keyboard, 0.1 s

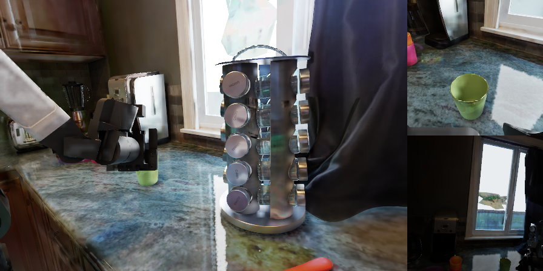R -179 210 563, 4 29 96, 100 1 -5, 73. Camera 301, -1 23 97, 100 5 0

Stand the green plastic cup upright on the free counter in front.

esc
